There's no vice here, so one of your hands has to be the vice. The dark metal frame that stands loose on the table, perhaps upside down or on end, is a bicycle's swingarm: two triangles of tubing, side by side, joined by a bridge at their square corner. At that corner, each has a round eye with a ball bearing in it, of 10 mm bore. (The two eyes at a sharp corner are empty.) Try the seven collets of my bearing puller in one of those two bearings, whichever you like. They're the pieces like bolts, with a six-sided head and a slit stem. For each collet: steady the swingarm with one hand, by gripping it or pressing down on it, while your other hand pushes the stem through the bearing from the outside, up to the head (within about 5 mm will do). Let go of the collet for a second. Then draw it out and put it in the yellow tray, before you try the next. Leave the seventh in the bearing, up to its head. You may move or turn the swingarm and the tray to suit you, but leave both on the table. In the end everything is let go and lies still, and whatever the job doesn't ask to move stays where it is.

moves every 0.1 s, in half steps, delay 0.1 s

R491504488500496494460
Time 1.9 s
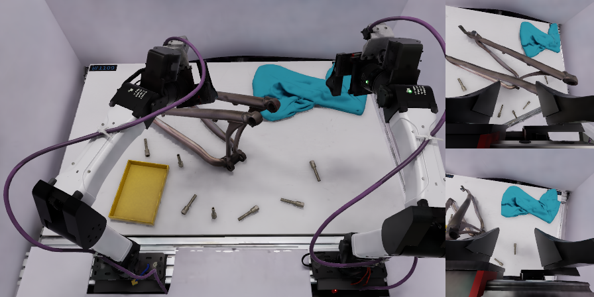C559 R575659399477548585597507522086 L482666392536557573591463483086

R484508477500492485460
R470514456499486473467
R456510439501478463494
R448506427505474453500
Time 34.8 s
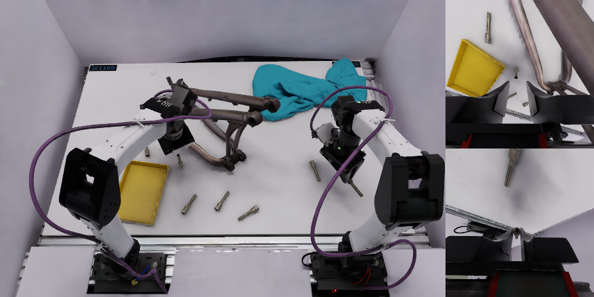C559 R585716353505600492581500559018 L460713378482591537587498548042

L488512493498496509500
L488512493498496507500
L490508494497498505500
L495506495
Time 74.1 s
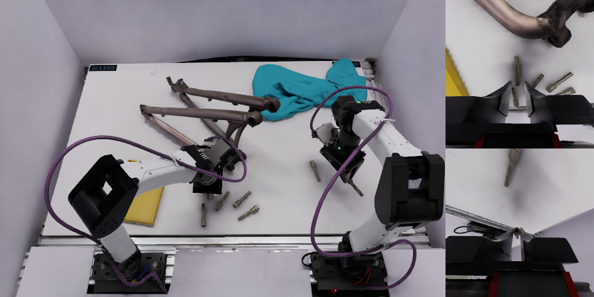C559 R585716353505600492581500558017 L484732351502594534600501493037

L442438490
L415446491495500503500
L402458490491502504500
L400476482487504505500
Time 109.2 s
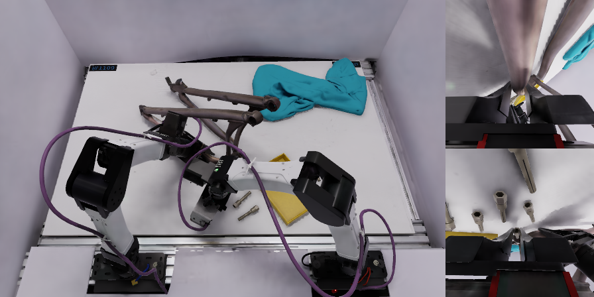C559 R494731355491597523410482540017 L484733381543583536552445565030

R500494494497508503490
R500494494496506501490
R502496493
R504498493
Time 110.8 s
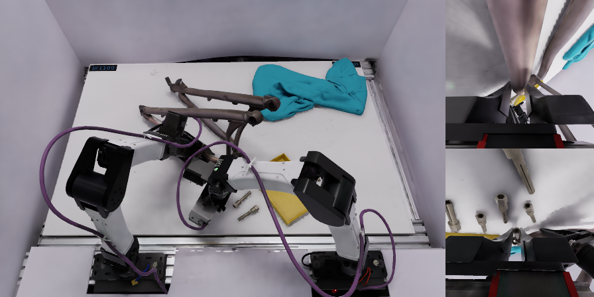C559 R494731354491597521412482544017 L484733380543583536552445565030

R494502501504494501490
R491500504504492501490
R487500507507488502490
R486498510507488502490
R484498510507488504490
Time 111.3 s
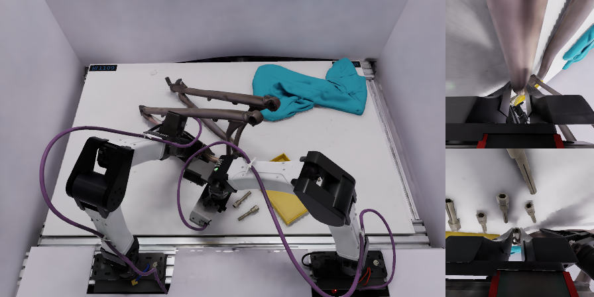C559 R495731354492597521411483542017 L484733380543583536552445565030

R486500512507490504490
R489500513505492505490
R491502515505494505490
R491502515505496505490
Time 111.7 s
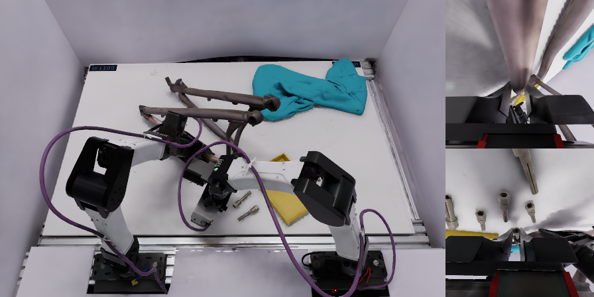C559 R494731354492597521409484539017 L484733380543583536552445565030

R493502514503496505490
R496502516503498505490
R498504517
R501504518
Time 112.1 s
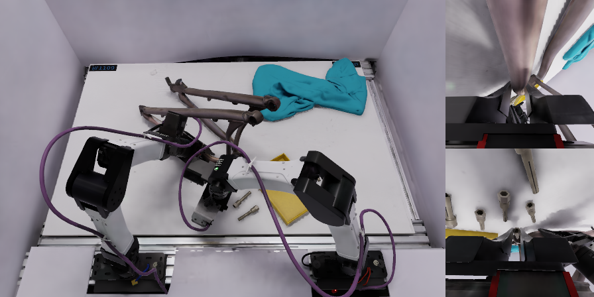C559 R495731355492597521409484538017 L484733380543583536552445565030

R501504518503498503490
R500506516
R500504515
R500504515
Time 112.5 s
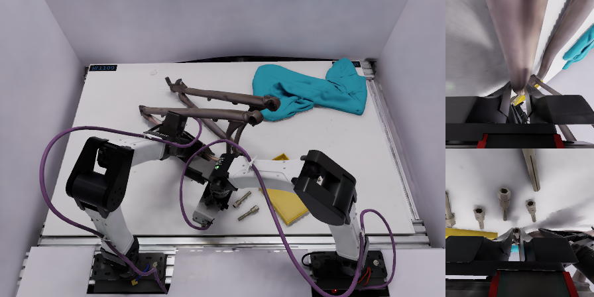C559 R495731356492597521409485537017 L484733380543583536552445565030

R500504515
R500504515
R500504515
R499504513501504506490
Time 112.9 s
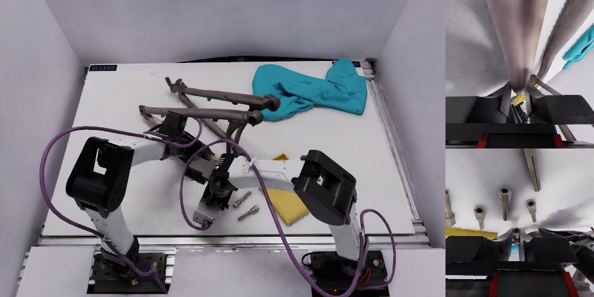C559 R495731356492597521408485537017 L484733380543583536552445565030

R499504511501508506490
R498504509501512506490
R500504506501514506490
R499506504501518506490
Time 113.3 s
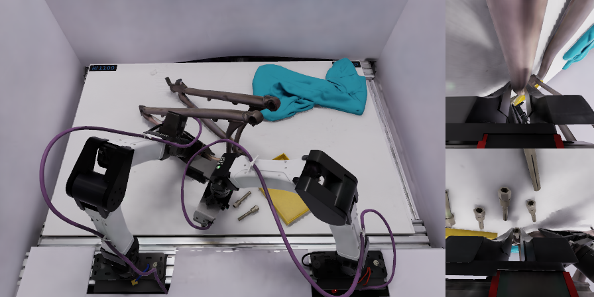C559 R495731356491597521409483537017 L484733380543583536552445565030

R501506504501516504490
R501506504501514504490
R503506503500510502490
R505506503500508500490
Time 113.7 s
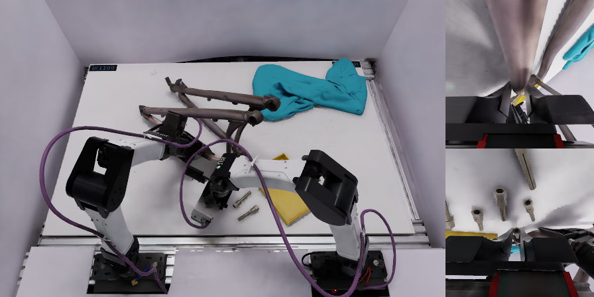C559 R494731356489597522411481541017 L484733380543583536552445565030

R505506503500508500490
R505506503500506500490
R507506502
R507506502
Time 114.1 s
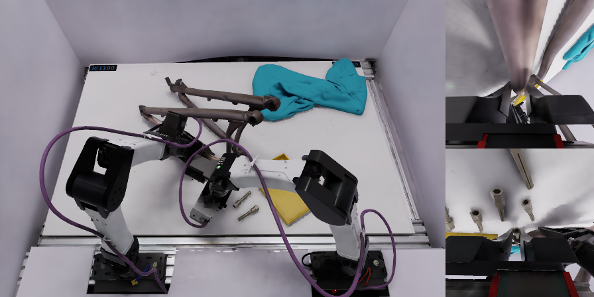C559 R494731356489597522412480543017 L484733380543583536552445565030

R506506500
R506506500
R508506500
R508506500
R506506500
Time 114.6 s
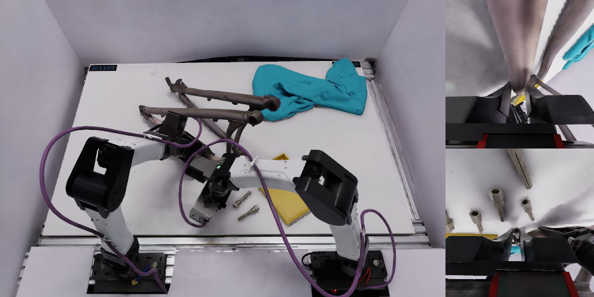C559 R494731356488597522412479543017 L484733380543583536552445565030

R504506501502508500490
R502506500505516503490
R497506503506526509490
R491504506510534514490
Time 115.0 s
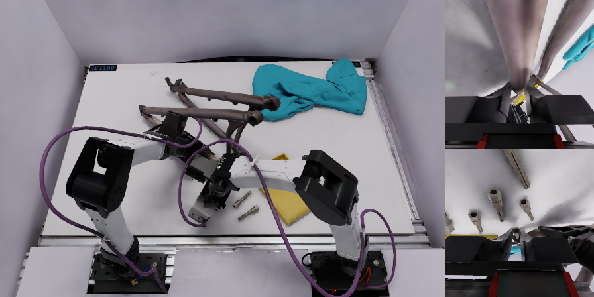C559 R494731357487596523414477546017 L484733380543583536552445565030

R488504511511538518490
R487504514513540519490
R490504509510530514490
R492504508512528514490
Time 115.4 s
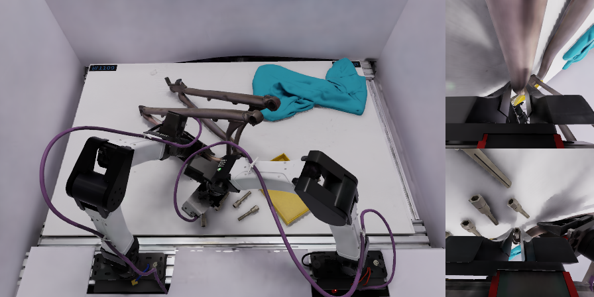C559 R492731359482594530425467558017 L484733381543583536551445565030

R490502509512524514490
R489502507511522512490
R490500502506516509490
R490500501503510505490
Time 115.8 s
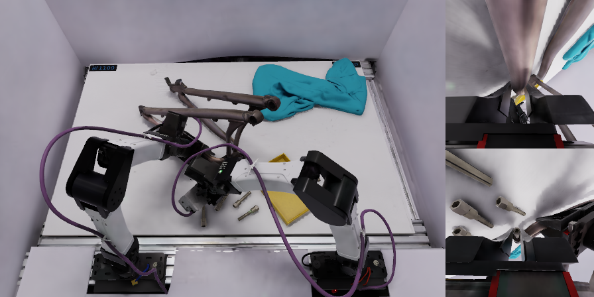C559 R492731361480591538435459564017 L484733380543583536551445565030

R494502500500506502490
R494502500
R493502498
R492502494
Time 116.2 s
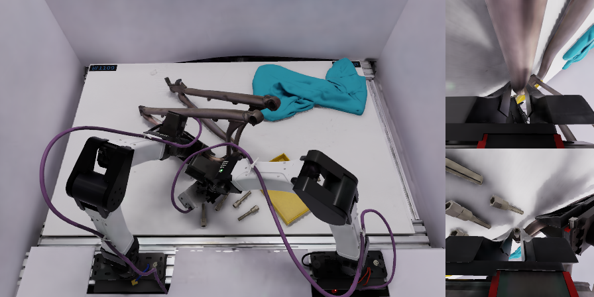C559 R492731363480590539439458567017 L484733380543583536551445565030

R489500490
R487500489
R489500488
R489500488
R489498490
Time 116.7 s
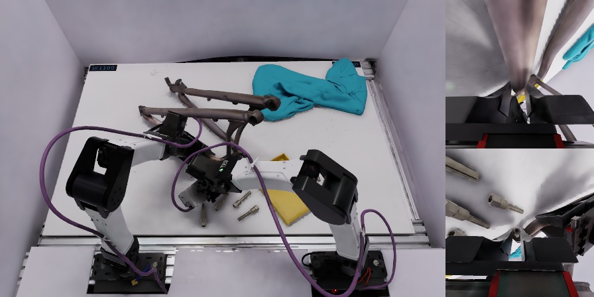C559 R493731363481590540439457567017 L484733380543583536551445565030

R490498492
R490498492
R490498492
R490498492
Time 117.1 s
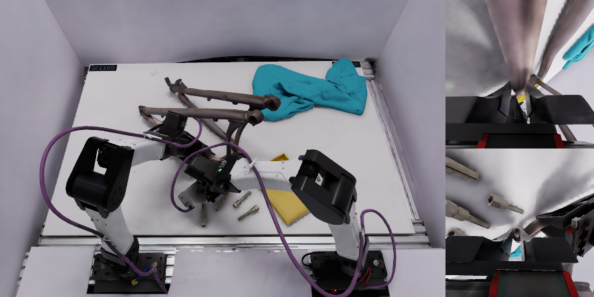C559 R493731363482590540438458567017 L484733380543583536551445565030

R490498492
R492498494
R493498496
R495498497
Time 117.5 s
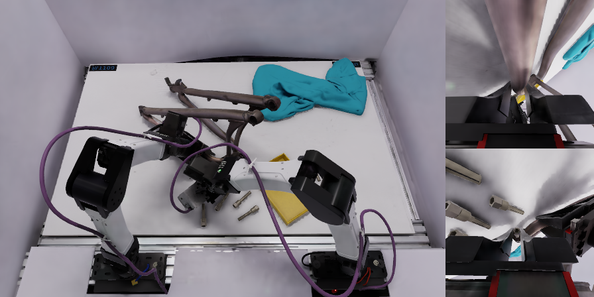C559 R492731363482590540438458566017 L484733380543583536552445565030

R495498497
R495498497
R496498499
R496498499
R496498499
R496498499
R496498499
R496498499
R496498499
R496498499
hold
R504498507498498500490
R512498514496498499490
R520500522495498497490
R526502528495498495490
R525502527495498495490
R531504531497498495490
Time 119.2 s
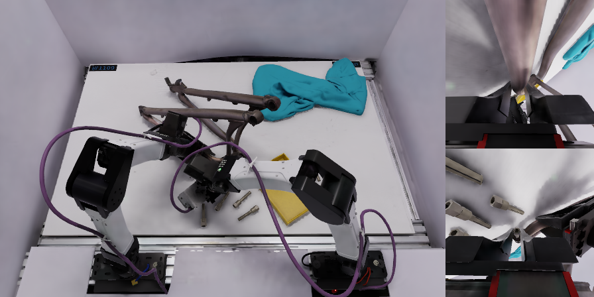C559 R492731363482591538438460567017 L484733380543583536552445565030

R534506537499498494490
R537506540500500492490
R537506538502500491490
R537506538504500491490
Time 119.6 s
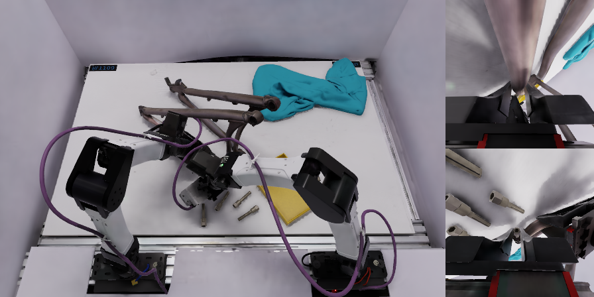C559 R493731364481592534437462568017 L484733380543583536552445565030

R534506537504500491490
R531504531504498491490
R528504530504498493490
R528504530504500493490
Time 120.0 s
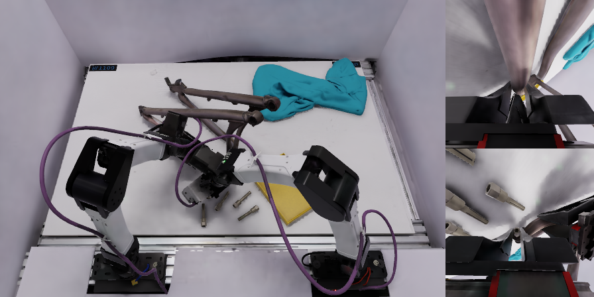C559 R495732365481592533437463568017 L484733380543583536552445565030

R526504528506500492490
R523504527507502494490
R523504527507502494490
R523504525507502494490
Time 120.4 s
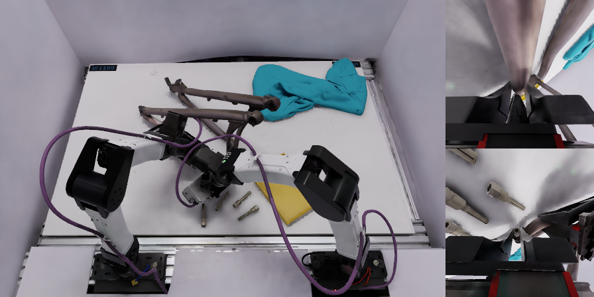C559 R495732365481593533436463568017 L484733380543583536552445565030

R523504525505502495490
R520504524505502495490
R518504520505502495490
R509502510507500496490
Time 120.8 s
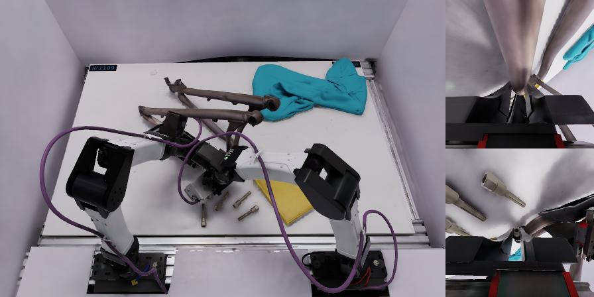C559 R497732367482593532436464568017 L484733380543583536552445565030

R509502510507500496490
R509502510507502496490
R507502511505502497490
R507502511505504497490
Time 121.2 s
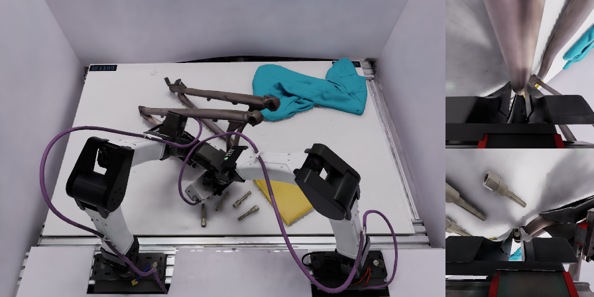C559 R497732367482593532435464567017 L484733380543583536552445565030

R506502509505504497490
R506502509505504497490
R506502509505504497490
R506500509505504497490
R506500509505504497490
R506500509505504497490
R500500500506502499490
R492498492506502499490
R492498492506502499490
R492502494518504497490
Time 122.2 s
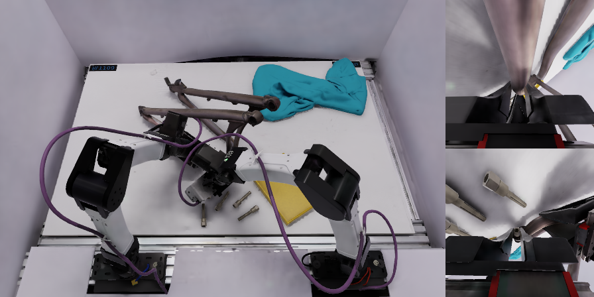C559 R497732367483592534435463566017 L484733380543583536552445565030

R491504496528508497490
R491502496526508497490
R490500494515506500490
R490500494507504502490
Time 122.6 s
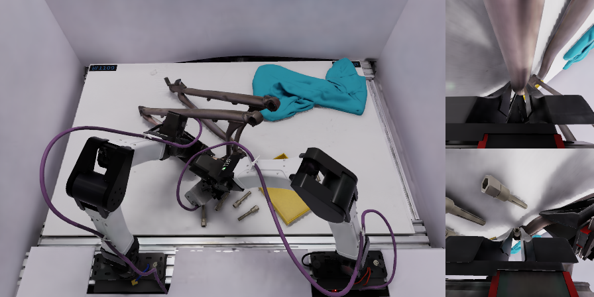C559 R497733367486589544434458563017 L484733380543583536552445565030

R490500494
R496498499
R500498502
R503498505
